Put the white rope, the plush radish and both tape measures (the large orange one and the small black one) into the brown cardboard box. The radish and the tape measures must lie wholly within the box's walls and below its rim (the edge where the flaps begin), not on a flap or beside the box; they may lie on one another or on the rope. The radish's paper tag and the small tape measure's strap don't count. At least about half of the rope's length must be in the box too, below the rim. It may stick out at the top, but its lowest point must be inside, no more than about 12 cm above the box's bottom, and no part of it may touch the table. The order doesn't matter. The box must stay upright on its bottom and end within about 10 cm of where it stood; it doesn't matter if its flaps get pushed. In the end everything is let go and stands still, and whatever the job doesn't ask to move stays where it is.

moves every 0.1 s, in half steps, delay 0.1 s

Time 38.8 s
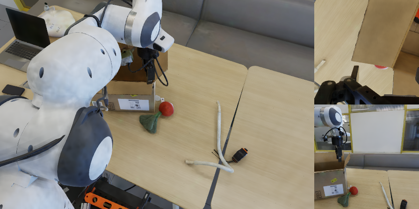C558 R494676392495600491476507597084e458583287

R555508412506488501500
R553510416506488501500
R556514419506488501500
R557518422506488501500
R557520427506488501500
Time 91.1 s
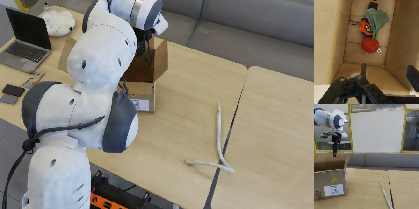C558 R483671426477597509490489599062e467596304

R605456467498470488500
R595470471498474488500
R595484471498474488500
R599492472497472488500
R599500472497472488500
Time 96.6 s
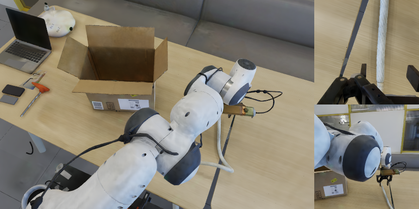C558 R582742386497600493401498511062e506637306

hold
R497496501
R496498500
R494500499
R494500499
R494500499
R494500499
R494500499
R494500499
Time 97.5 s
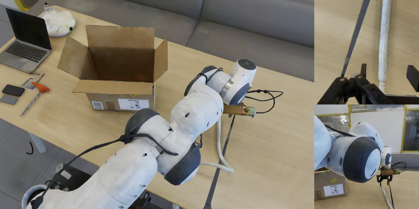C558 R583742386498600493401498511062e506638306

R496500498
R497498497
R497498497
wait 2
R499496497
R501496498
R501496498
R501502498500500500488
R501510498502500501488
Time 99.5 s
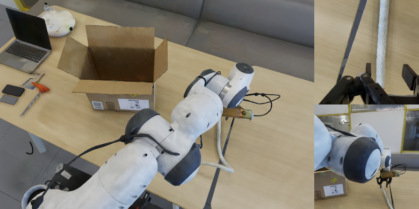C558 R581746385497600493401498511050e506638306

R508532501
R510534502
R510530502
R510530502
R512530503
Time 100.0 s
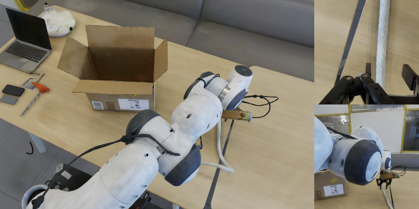C558 R581750385497600494401497511050e507640306

R512532503
R512532503
R514530504
R514530504
R514530504
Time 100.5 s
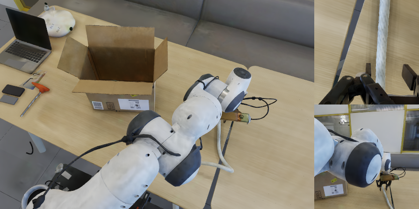C558 R580753384496600494401497511050e507641306

R516532504
R516532504
R516530503
R518524503
R520518504
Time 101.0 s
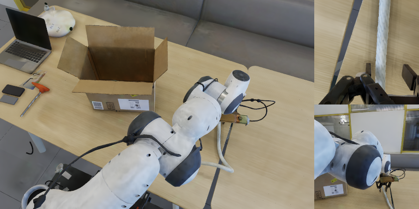C558 R579756384496600494401497511050e507643307

R519514506
R519512506
R519514506
R517512505
R515506506
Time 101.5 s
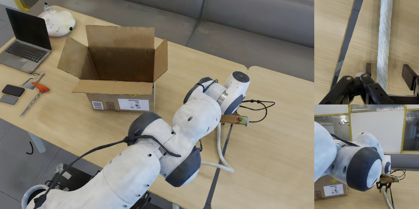C558 R580758384496600494401497512050e507644307

R512498507
R508492506
R503490503
R498494499
R495496496
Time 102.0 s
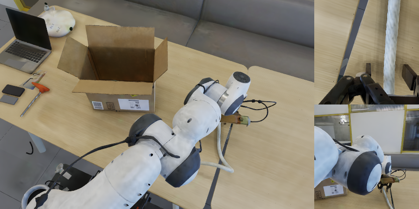C558 R582758385498600495401498512050e507647307

R494498493
R496498494
R495498496
R497498497
R496498498
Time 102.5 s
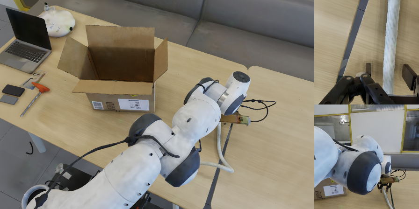C558 R582758385497600494401498511050e507647307

hold
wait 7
R498498499500500500460
R498498499500500500460
R498498499500500500460
R496498498500500500464
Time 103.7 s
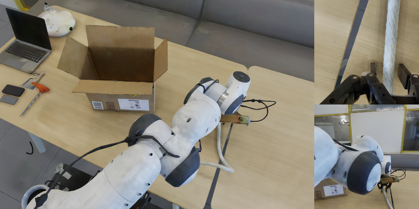C558 R582758385497600494401498511032e507647307

R498500499500500500473
R498500499500500500483
R500500500500500500484
R502500501500500500484
R502500501500500500484
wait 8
R491478505502500501490
R481458509504498502490
R461418516505496504490
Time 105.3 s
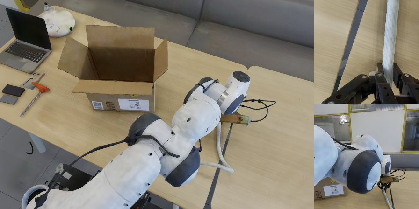C558 R582757385497600494401498511016e507645307

R439386522508496508490
R421364523509494510490
R410354518509492510490
R403354513509490510490
R403360509509490510490
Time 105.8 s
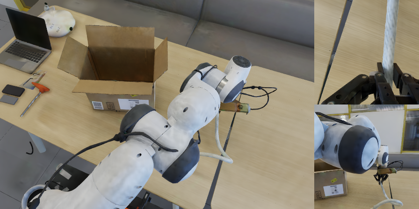C558 R574736391496600499400496508016e503630306

R402366506509488510490
R402368506509486510490
R404370507509484510490
R405368509509484510490
R408368511509482508490
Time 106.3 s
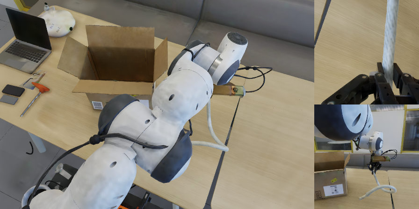C558 R559711396491600503400491500016e496611300

R409368514510480507490
R410370516512478507490
R410372518512476507490
R409376520513474505490
R408380522513472505490
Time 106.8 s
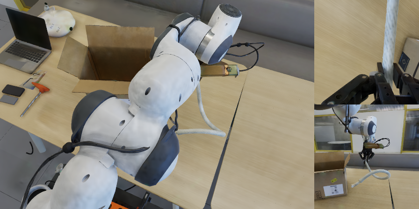C558 R542685400487599507402488486016e487600295

R404384527516472504490
R401388529516470504490
R395394532516470504490
R390400534516470504490
R389408536517472505490
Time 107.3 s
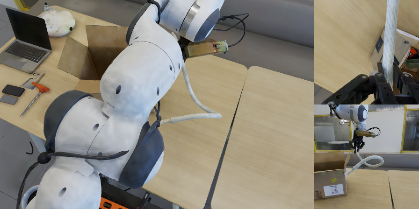C558 R524663406483598512407488467016e479592292

R391414536519474506490
R393422537520474504490
R396428536520474504490
R403438535520476504490
R411446532520478504490
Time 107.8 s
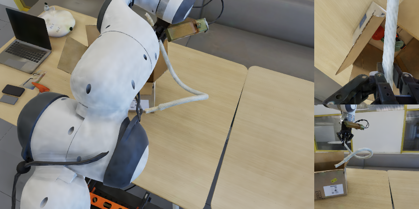C558 R502648414477595519414489450016e472588289

R425454529520482504490
R428458530520484504490
R429458535522484505490
R430462537524486504490
R428462541526486505490
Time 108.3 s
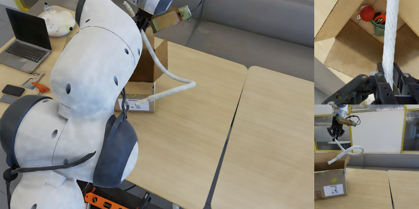C558 R486639418470592524422491438016e468586288

R426464540527486503490
R430466537527486503490
R427466539529488504490
R424466540529488504490
R429470539529488504490
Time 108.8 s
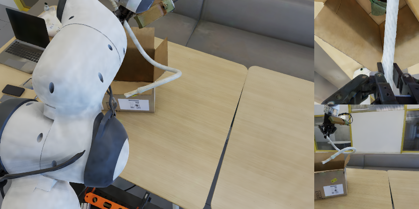C558 R470633424464587533429497429016e464584286

R426472542531488504490
R425474544533488505490
R430476542533490505490
R429476544533490505490
R427478545535490504490
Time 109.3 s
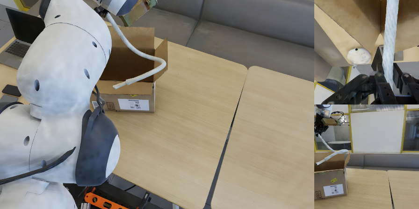C558 R454629431456579542437506423016e461583285

R429478544533492503490
R428482546535492504490
R430482546534492506490
R436484544534494506490
R457486536526498505490
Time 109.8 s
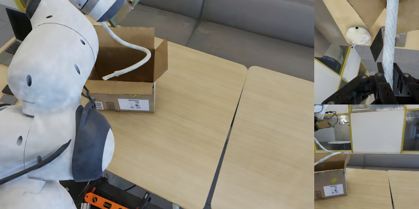C558 R438627438449568552443518420016e458583285

R465490535524498504490
R473490534523500503490
R474488535522500505490
R477490534520500504490
R480490533518500503490
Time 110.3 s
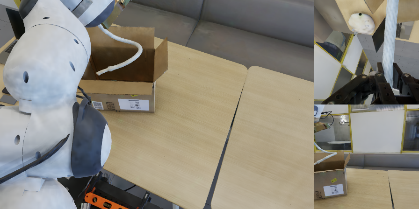C558 R430627442446561557446527420016e457583286

R485490531516502504490
R487488529514502504490
R490488528514502504490
R490488528514502504490
R493486527513502505490
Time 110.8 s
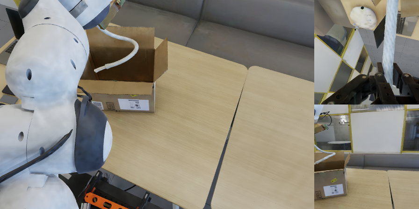C558 R426627444444558560447531421016e457583287

R496488524511504505490
R501488522509504504490
R505488519507504503490
R506486518507504503490
R506486518507504503490
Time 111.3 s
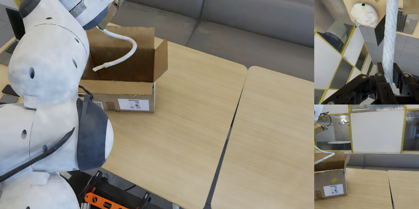C558 R424627445443556560447532421016e457584288

R506486518507504503490
R506488516506504502490
R506490511
R505492509
R502492505
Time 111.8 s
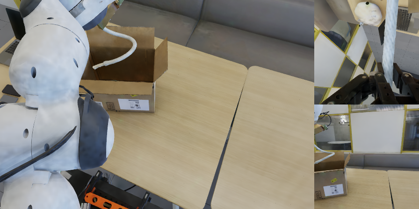C558 R425626446444554563445534423016e458584288

R501494503
hold
hold
hold
hold
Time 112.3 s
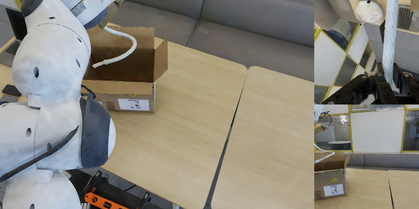C558 R425625447444553564445534424016e458584289

hold
R508524501501498498490
R514548504504496495490
R522576500505494493490
R526594496505496493490
R524594490502496494490
R519594480502498494490
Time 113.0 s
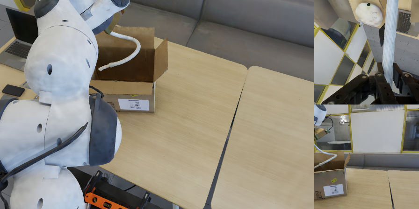C558 R428634448443552563448537423016e461586291

R518594473
R515588469
R513592469501500494490
R513594471501498494490
R512590472501496494490
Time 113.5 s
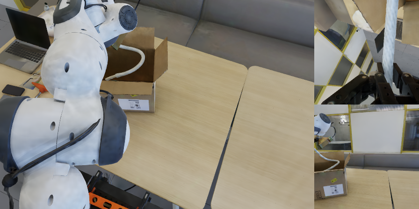C558 R431650445442552563450539423016e464587292

R513594479499494497490
R513598484496492500490
R514592488495492502490
R512594492493490506490
R514596493492486508490
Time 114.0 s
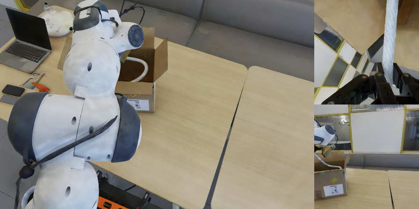C558 R434667442440552560453538420016e470591296

R514592493492484508490
R515592495492480509490
R517590496491478511490
R514586497493478512490
R509566499494482508490
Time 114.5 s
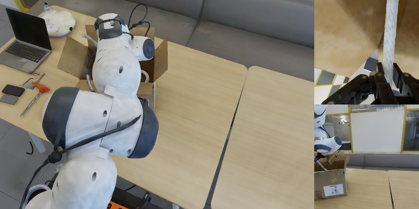C558 R437683441432550553457531415016e478599302

R507558499495484507490
R503548497494484504490
R502544494494484504490
R502542494494484504490
R501540494495486502490
